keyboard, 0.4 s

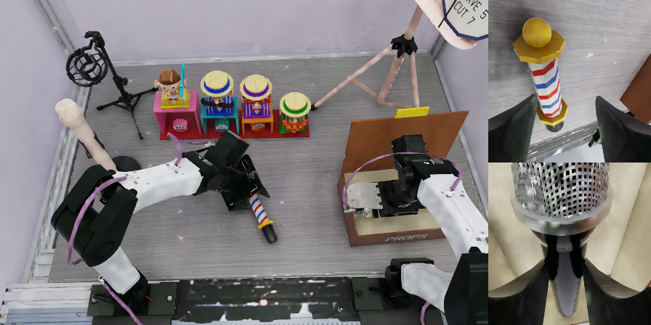R 336 886 371, -7 98 17, -9 -18 98, 32. L -5 898 397, 45 86 23, 80 -50 32, 56. Camera 957, -3 87 49, 100 4 0

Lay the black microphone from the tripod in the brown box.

R> f21 x32 L> d1 f10 k3 j4 x1
